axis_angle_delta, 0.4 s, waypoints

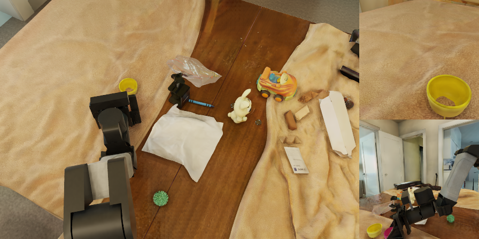R 403 380 28, 69 68 -26, 70 -71 -1, 74. Camera 142 -6 752, 40 25 -88, 53 -85 0

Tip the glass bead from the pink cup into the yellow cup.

position: 0.2 0.2 0.0; rotation: -0.55 -0.83 0.03 0.5; gripper: 7.4
